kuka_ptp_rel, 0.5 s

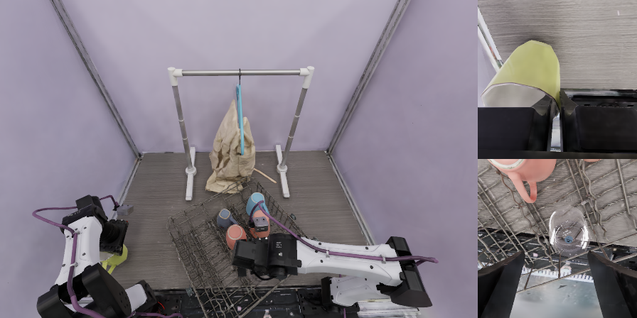R joints 77 79 66 -65 23 70, 91 -59 147, 42 10 -90, 10 -99 -7, 89. L joints 34 72 54 -63 4 38, 161 428 112, 16 4 -99, -6 -100 -5, 8. Camera -90 10 851, 68 -3 -73, -4 -100 0

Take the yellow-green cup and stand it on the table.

R: PTP_REL {A1 -0.05, A2 -0.09, A3 -0.05, A4 0.12, A5 0.08, A6 0.13}
R: GRIP(89.0)
L: PTP_REL {A1 0.03, A2 0.10, A3 0.04, A4 0.01, A5 0.01, A6 0.03}
L: GRIP(0.0)
